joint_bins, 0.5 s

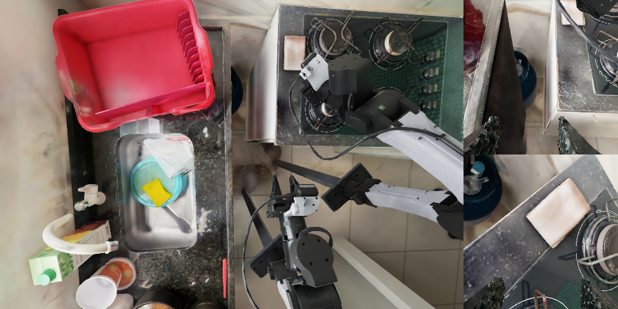R joints -4 99 72 -27 17 -21, 437 -284 135, 52 -34 -78, 6 -90 43, 55. L joints -30 65 52 -24 10 6, 292 1 230, 60 -54 -59, -67 -75 1, 42. Camera 473 58 667, -9 0 -100, -67 -74 6

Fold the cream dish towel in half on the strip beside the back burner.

128 128 128 128 128 128 154 128 128 128 128 128 128 113
